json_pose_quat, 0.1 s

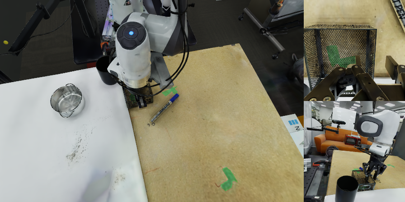R 458 -34 48, 0 0 -100, 100 5 0, 45. Camera 801 -56 717, -44 9 -89, 21 98 -1
{"arm": {"position": [0.458, -0.034, 0.048], "rotation": [0.000, -0.690, -0.724, 0.003], "gripper": 0.045}}

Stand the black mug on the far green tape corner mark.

{"arm": {"position": [0.458, -0.034, 0.056], "rotation": [0.001, -0.689, -0.725, 0.002]}}
